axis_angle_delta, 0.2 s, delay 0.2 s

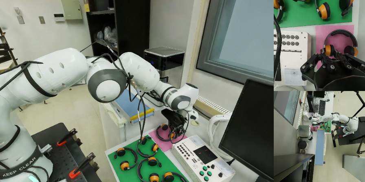R 666 -221 41, -18 6 -98, 28 96 1, 35. Camera 106 -503 697, 59 64 -50, 73 -68 -1

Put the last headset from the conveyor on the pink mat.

position: 0.8 -0.1 -0.4; rotation: -0.30 -0.57 0.77 2.2; gripper: 5.9
